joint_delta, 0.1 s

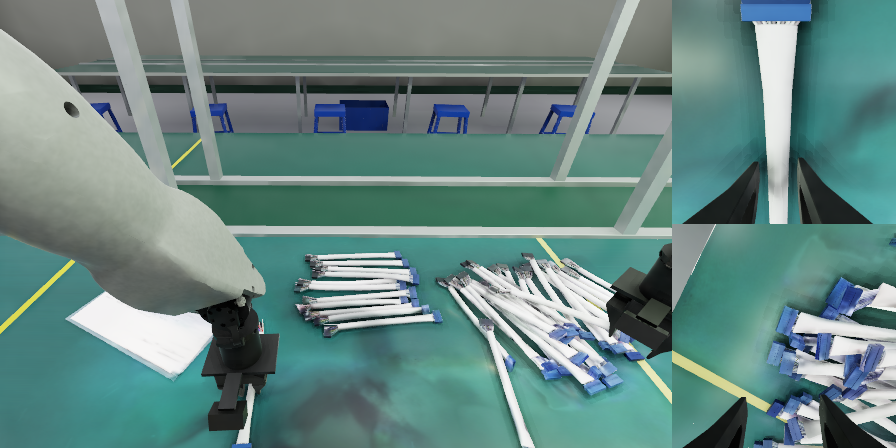R joints 21 -146 5 116 -32 14 43, 468 -382 124, 0 0 -100, 82 57 0, 44. L joints -41 165 11 -119 1 -21 19, 460 195 16, 0 0 -100, -4 100 0, 24. Torso joints -520. Base. Camera 151 58 532, 84 0 -54, 0 -100 0

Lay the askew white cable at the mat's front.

R500500500500500500500499 L500500500501497500498502 B500500500
